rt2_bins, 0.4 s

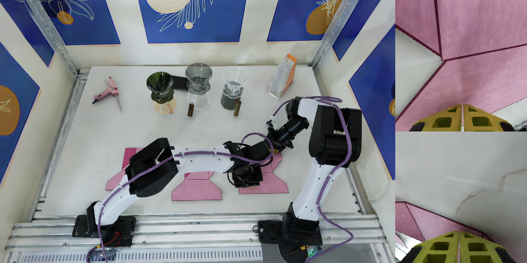R 298 -263 14, -22 48 -85, -6 -87 -48, 0. L 162 -204 14, -7 -43 -90, 6 -90 43, 0. Camera -124 -14 851, 52 2 -86, 3 -100 -1

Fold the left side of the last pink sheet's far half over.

0 123 127 128 134 117 125 255 130 132 152 128 128 128 214
